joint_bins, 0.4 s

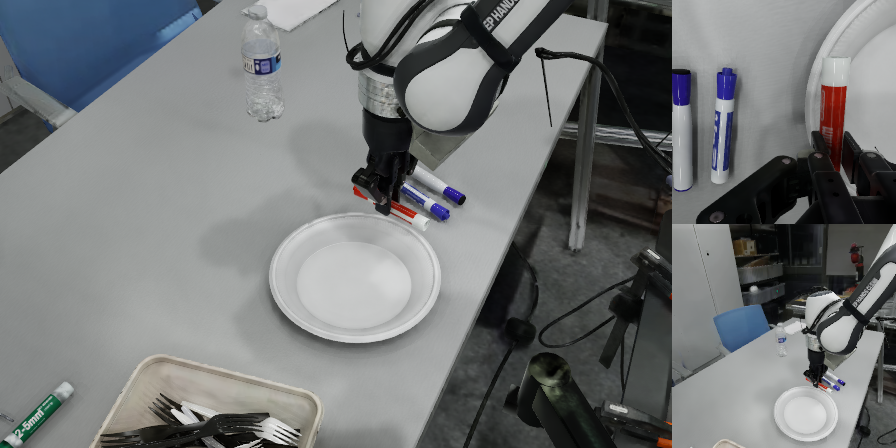R joints -10 23 4 -127 -6 151 12, 549 -59 75, 0 -2 -100, 23 97 -2, 17. Camera 309 618 732, 30 -65 -70, -91 -42 0

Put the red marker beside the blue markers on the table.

122 147 123 132 129 143 133 0
